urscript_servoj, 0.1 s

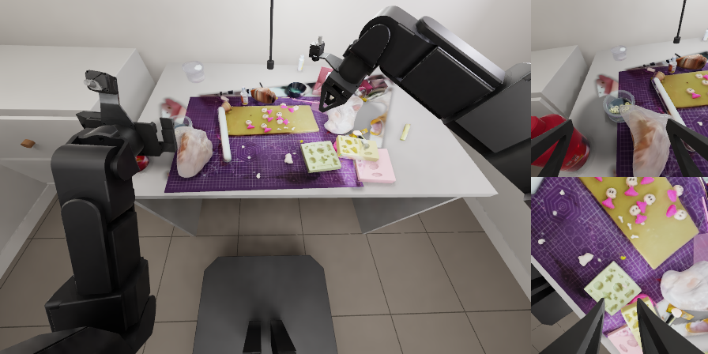R joints -65 36 60 -90 -72 7 89, 610 -151 176, 15 21 -97, 81 -59 0, 35. L joints 3 -14 5 131 6 2 -66, 516 275 196, 93 9 -35, 5 -99 -14, 99. Torso joints 100. Base. Camera 220 27 464, 50 -4 -87, -2 -100 3
servoj([-1.1390, 0.6332, 1.0528, -1.5787, -1.2507, 0.1285, 1.5481]) # right
rq_move(167) # right
servoj([0.0551, -0.2436, 0.0898, 2.2893, 0.1081, 0.0283, -1.1494]) # left
rq_move(2) # left
set_torso([0.100])
set_base([0.000, 0.000, 0.0000])

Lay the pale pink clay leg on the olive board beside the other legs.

rq_move(166) # right
set_base([0.010, 0.001, 0.0000])
